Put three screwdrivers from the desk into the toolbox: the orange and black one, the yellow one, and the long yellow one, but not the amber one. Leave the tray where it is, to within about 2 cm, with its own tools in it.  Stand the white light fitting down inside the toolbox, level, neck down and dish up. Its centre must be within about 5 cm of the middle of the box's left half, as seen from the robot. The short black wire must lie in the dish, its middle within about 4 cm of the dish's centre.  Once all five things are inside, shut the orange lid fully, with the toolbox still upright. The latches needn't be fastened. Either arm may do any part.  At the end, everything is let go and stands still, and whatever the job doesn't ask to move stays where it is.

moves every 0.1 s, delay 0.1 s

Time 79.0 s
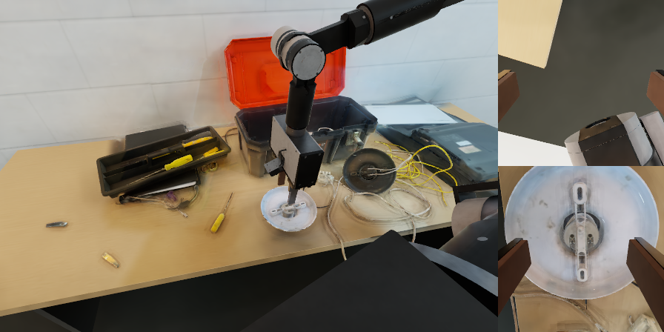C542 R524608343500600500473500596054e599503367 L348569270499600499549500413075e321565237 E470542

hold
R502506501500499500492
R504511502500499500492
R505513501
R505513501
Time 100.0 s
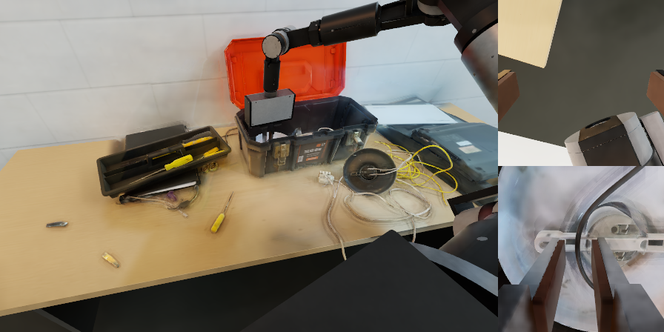C542 R518620408500600500594500533014e589513374 L348569270499600499549500413075e321565237 E470542

R500477500
R500453500
R501448505501498500540
R503452510502497500540
R504464512504491499519
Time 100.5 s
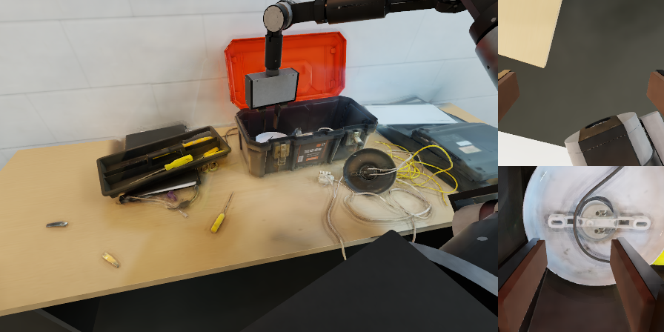C542 R520599411501600502593498537054e590507370 L348569270499600499549500413075e321565237 E470542

R504474513506485497500
R506479515506483497500
R507480516506483497500
R508480517506484497500
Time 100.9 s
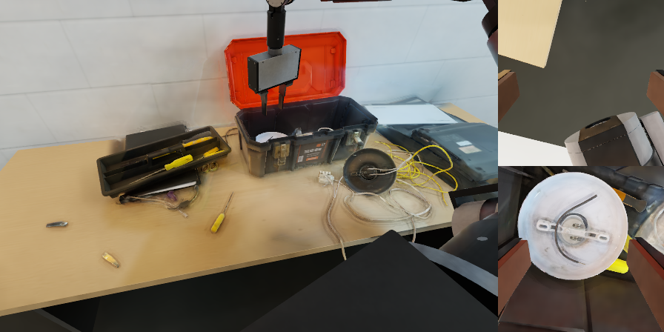C542 R522591416504599510582491556054e591504368 L348569270499600499549500413075e321565237 E470542

R508479518506484497500
R508479519507483497500
R508480518507483497500
R508480518506484497500
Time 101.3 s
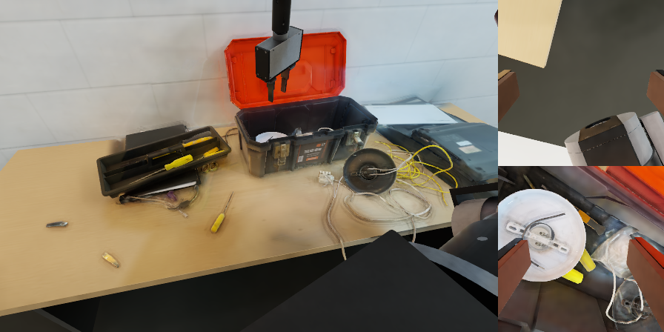C542 R526581425505597522562479576054e593500365 L348569270499600499549500413075e321565237 E470542

R508480518506484497500
R508480518506484497500
R508480518506483497500
R508480518507483497500
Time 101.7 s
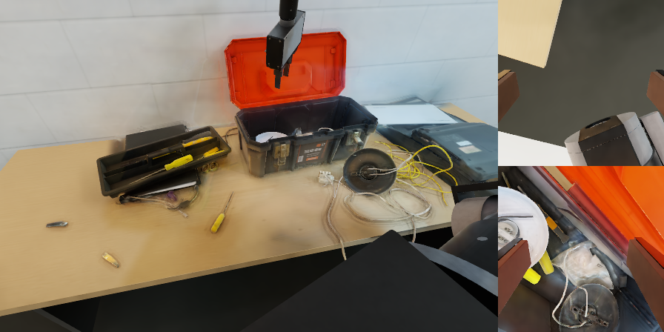C542 R529574432504595531542470586054e597499364 L348569270499600499549500413075e321565237 E470542

R508480518507484497500
R508480518506484497500
R509480518506484497500
R508480518506484497500
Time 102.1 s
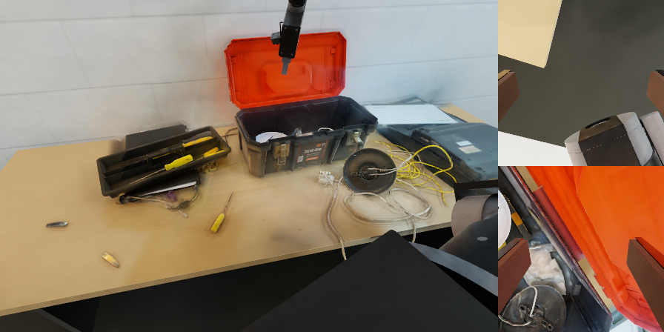C542 R533565440499591541518460590054e602497362 L348569270499600499549500413075e321565237 E470542

R507480518506483497500
R505479522506483497500
R503478525506484497500
R496475532507484497500
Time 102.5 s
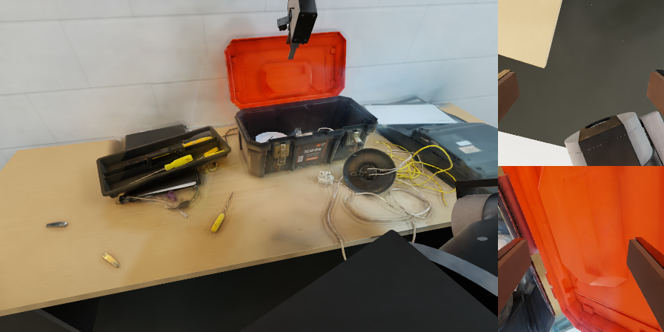C542 R535556449492588548493452587054e605498363 L348569270499600499549500413075e321565237 E470542

R491473539507484497500
R494486523503491499500
R498498505
hold
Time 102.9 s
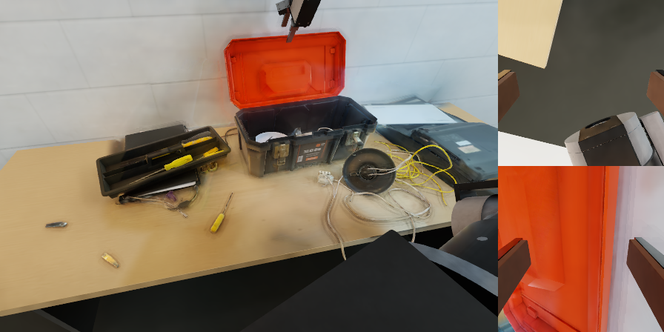C542 R533549459487585551480447582054e603501365 L348569270499600499550500413075e321565237 E470542

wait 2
R499505504
R498509507
R497511508
R497512508
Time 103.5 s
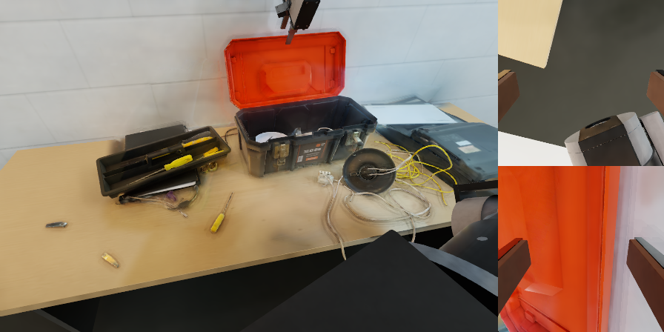C542 R532553462487585551480447582054e602502366 L348569270499600499549500413075e321565237 E470542

R498512508
R499508505
R499506504
R499506504
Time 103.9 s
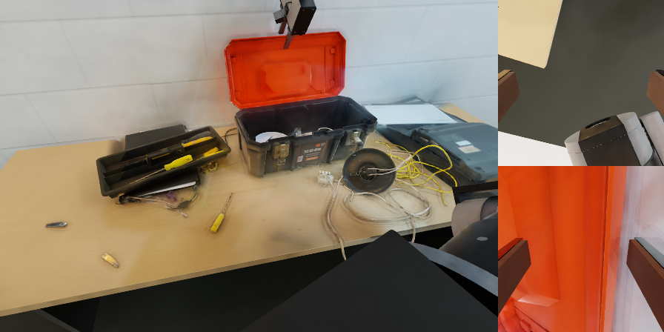C542 R531556464487585551480447582054e601504368 L348569270499600499549500413075e321565237 E470542

R499506504
R499506503
R501502496
R503498489
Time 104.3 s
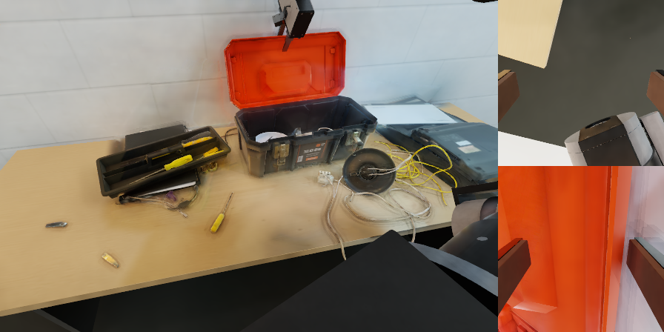C542 R531558464487585551479447582054e602504368 L348569270499600499550500413075e321565237 E470542

R504496487
R503498490
R503498490
R503497487
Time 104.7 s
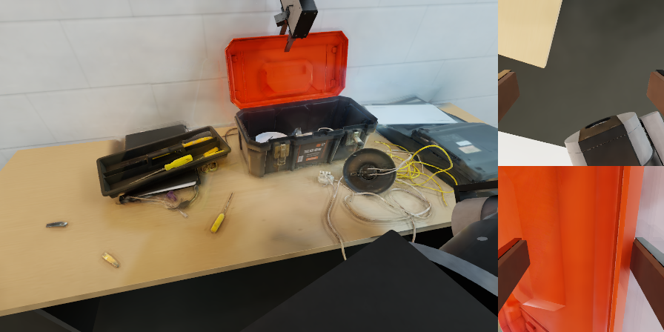C542 R532556460487585552480447582055e605502366 L348569270499600499550500413075e321565237 E470542

R504497486
R504498486
R504498486
R504498486
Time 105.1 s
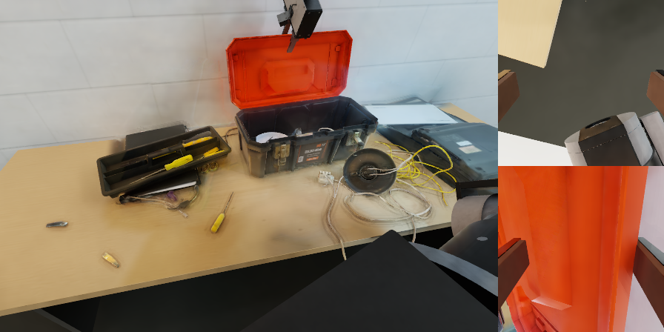C542 R534555453487585551479447582056e609499363 L348569270499600499549500413075e321565237 E470542

R504497487
R504498487
R504498487
R504498487
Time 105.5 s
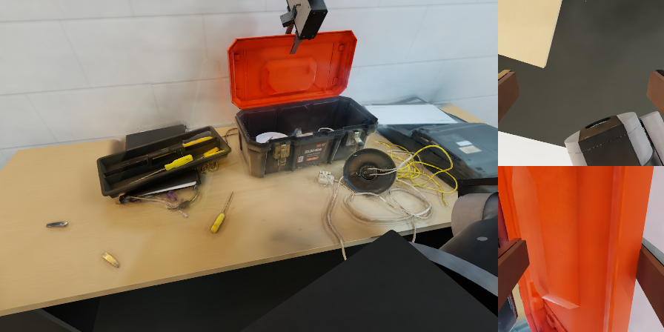C542 R535554447487585551479447582056e613497360 L348569270499600499549500413075e321565237 E470542

R504499487
R504499486
R504498486
R504499487
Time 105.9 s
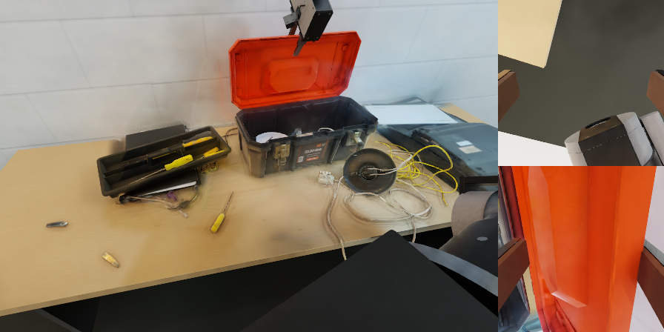C542 R537554441487585551479447582055e617495358 L348569270499600499549500413075e321565237 E470542

R503500487
R503501487
R504501487
R504501487
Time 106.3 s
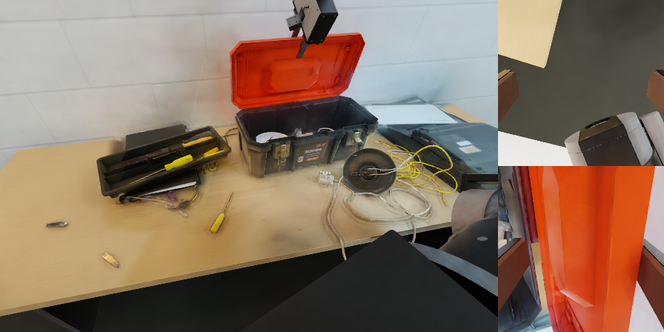C542 R538555436487585551479447582055e620494355 L348569270499600499549500413075e321565237 E470542

R504501486
R504500486
R503500492
R502501492
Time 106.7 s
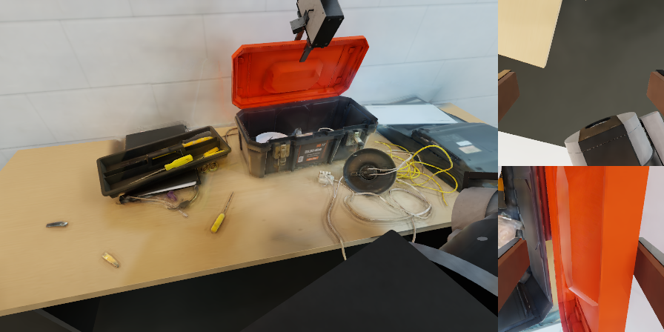C542 R540555431487585551479447582055e623493353 L348569270499600499549500413075e321565237 E470542

R503502489
R504502487501500500500
R504502487
R504502487
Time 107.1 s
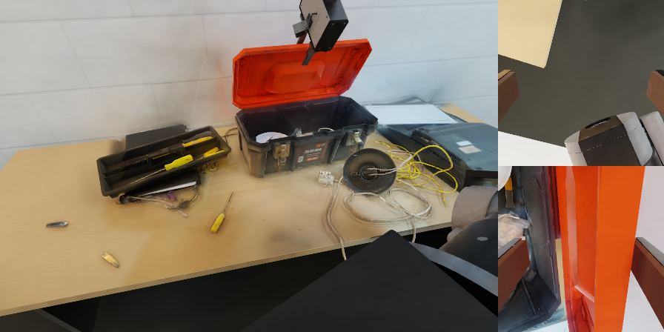C542 R541556426487585552479447582055e626492351 L348569270499600499549500413075e321565237 E470542

R503501489
R503503489
R503505488501500500500
R504505488
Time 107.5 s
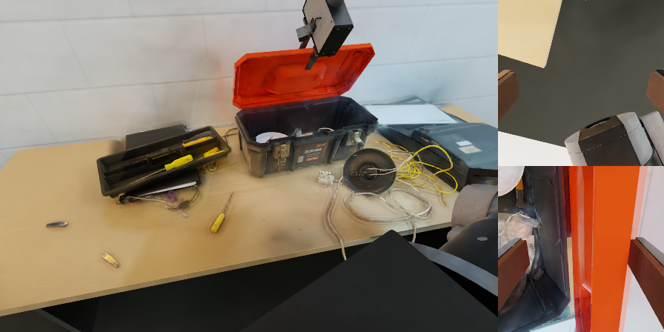C542 R542558420487584552479446582055e629491348 L348569270499600499549500413075e321565237 E470542

R504505488501500500500
R503506488
R503505490501500500500
R503506491
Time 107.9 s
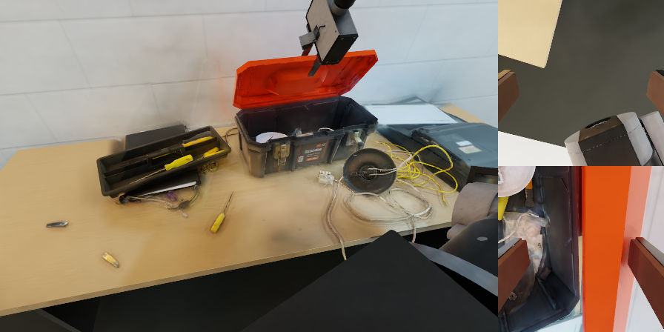C542 R544560416487584553479445581055e632491346 L348569270499600499549500413075e321565237 E470542

R503508490501500501500
R503509490
R503509490501500500500
R503509490
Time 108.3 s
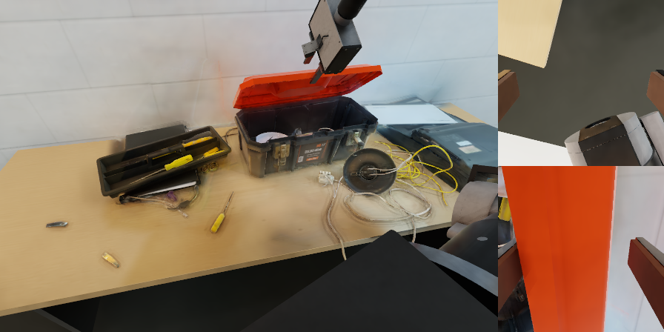C542 R545564411487583555480444580055e634491345 L348569270499600499549500413075e321565237 E470542

R502506492501500500500
R502508494501500500507
R502511494501500501507
R502512493
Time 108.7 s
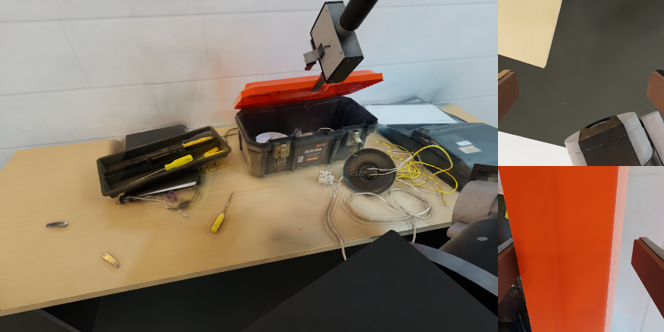C542 R545567409486582556480443579062e635491344 L348569270499600499549500413075e321565237 E470542

R502511493501500500500
R502511494
R502507496
R502507496501500500508
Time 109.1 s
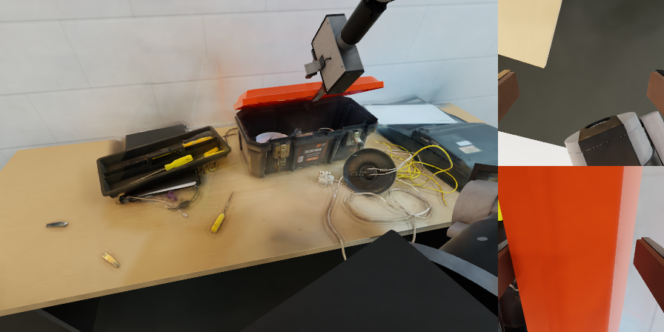C542 R546572406486582556480442579062e635491343 L348569270499600499549500413075e321565237 E470542

R501510495502500500508
R502512494
R502512494
R502512494
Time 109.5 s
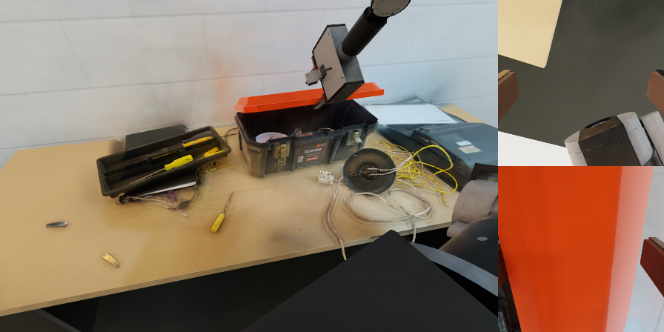C542 R547576404486580558480441578069e635491343 L348569270499600499549500413075e321565237 E470542

R502513494501500501500
R501509495
R501509496
R502512495
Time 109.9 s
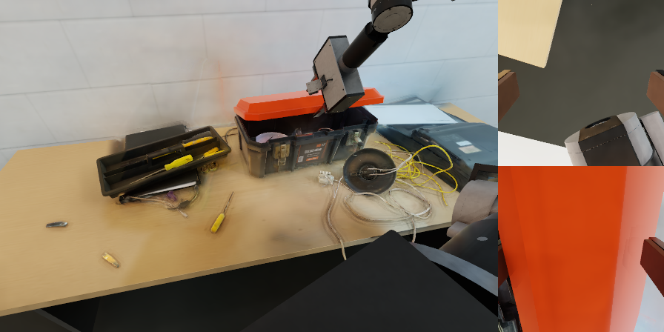C542 R547582401485580558480440577069e635491343 L348569270499600499549500413075e321565237 E470542

R502513494501500500500
R501513495
R501510496
R502510496e495495497
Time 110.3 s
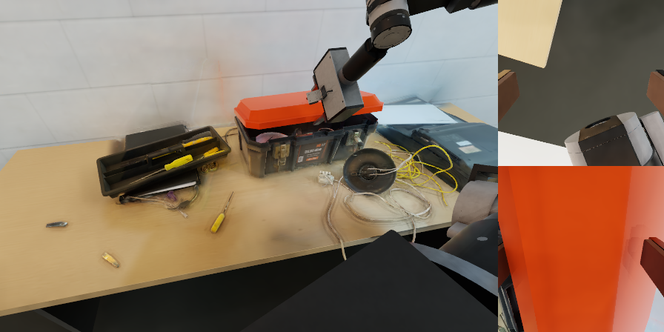C542 R548586399485579559480439577069e634490344 L348569270499600499549500413075e321565237 E470542

R502512496501500500500e493495497
R501509497
R500506498
R501506498
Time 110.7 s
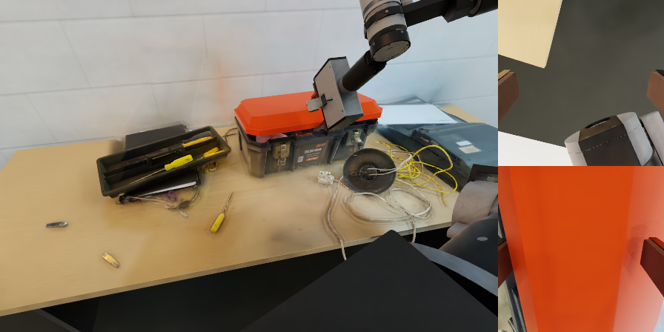C542 R548590398485579560480438576069e632489343 L348569270499600499549500413075e321565237 E470542

R501502497
R501497497
R501494496
R501494495
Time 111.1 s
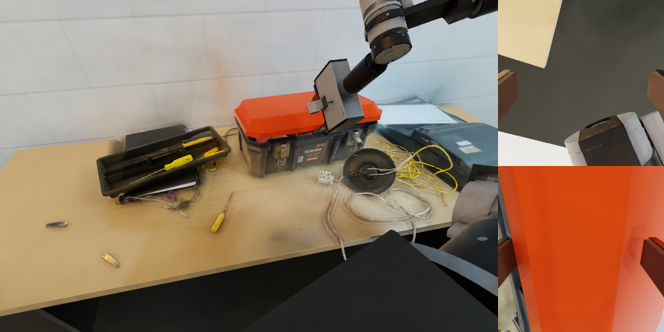C542 R549589397485579560480438576069e633488341 L348569270499600499549500413075e321565237 E470542

R504480485e509490479
R506466475e517488468
R507460472
R507461472
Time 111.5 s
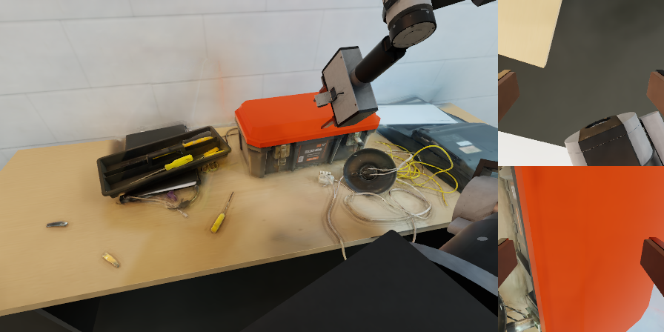C542 R551578387486579560480439577069e637486334 L348569270499600499549500413075e321565237 E470542

R503477484
R500494496
R500500500
hold
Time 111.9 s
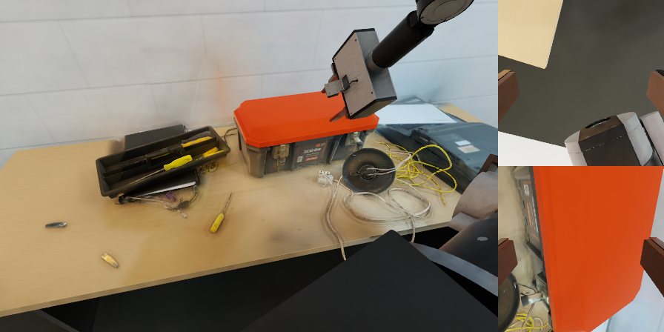C542 R552572383485579560480438576069e641485328 L348569270499600499549500413075e321565237 E470542

hold
hold
hold
hold
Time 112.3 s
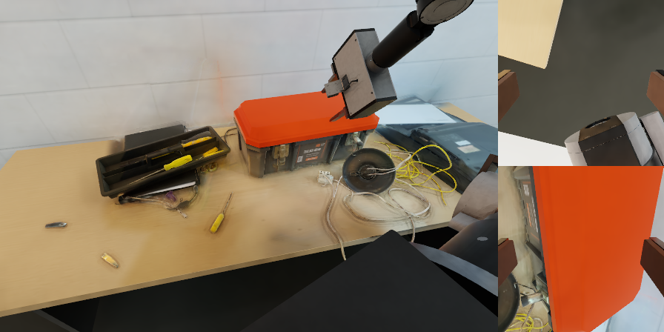C542 R552572383485579560480438576069e641485328 L348569270499600499549500413075e321565237 E470542

hold
hold
hold
hold
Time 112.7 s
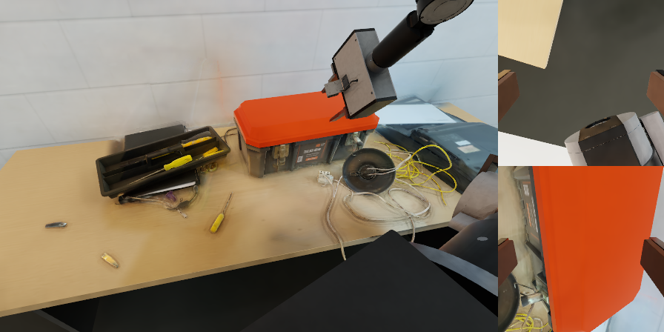C542 R552572383485579560480438576069e641485328 L348569270499600499549500413075e321565237 E470542

hold
hold
hold
hold
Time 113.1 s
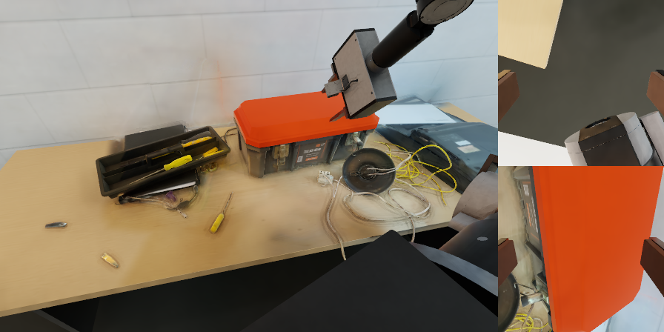C542 R552572383485579560480438576069e641485328 L348569270499600499549500413075e321565237 E470542

done
